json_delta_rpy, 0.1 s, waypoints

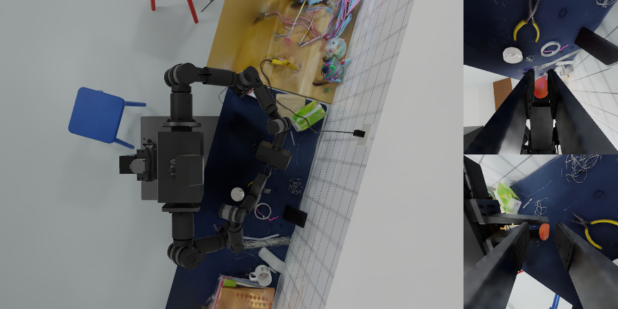R 376 -74 191, 43 47 -77, -19 -79 -58, 30. L 388 -57 171, -20 -79 -58, 88 -41 25, 14. Camera 176 91 1990, 2 -3 -100, 100 -1 2

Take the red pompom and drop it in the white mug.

{"right": {"position": {"x": -0.1, "y": 0.6, "z": -0.3}, "rotation": {"roll": -0.1, "pitch": 0.7, "yaw": -0.1}}, "left": {"rotation": {"roll": -0.1, "pitch": -0.3, "yaw": 0.1}, "grip": 0.11}}
